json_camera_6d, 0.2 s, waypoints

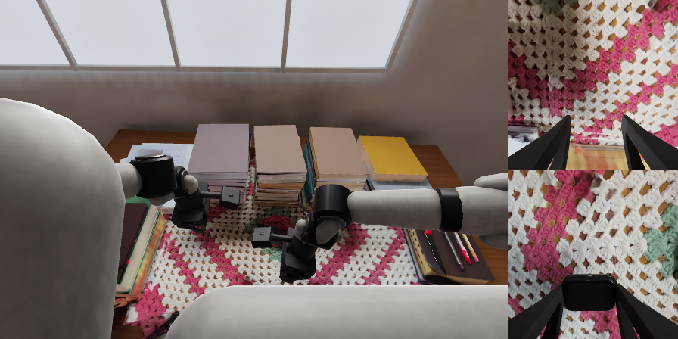R 80 241 599, -23 77 60, 16 -58 80, 43. L -128 128 612, 12 67 73, -2 74 -67, 43. Base. Camera 672, 0 -69 -72
{"right": {"position": [0.080, 0.241, 0.599], "rotation": [-0.959, -0.282, -0.014, 0.157, -0.575, 0.803], "gripper": 0.043}, "left": {"position": [-0.128, 0.128, 0.612], "rotation": [0.992, -0.069, -0.102, -0.017, 0.742, -0.671], "gripper": 0.043}, "base": [0.000, 0.000, 0.000]}

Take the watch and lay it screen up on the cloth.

{"right": {"position": [0.074, 0.247, 0.601], "rotation": [-0.986, -0.165, -0.006, 0.104, -0.649, 0.753], "gripper": 0.000}, "left": {"position": [-0.139, 0.126, 0.616], "rotation": [1.000, -0.017, -0.011, 0.005, 0.728, -0.686], "gripper": 0.043}, "base": [0.000, 0.000, 0.000]}
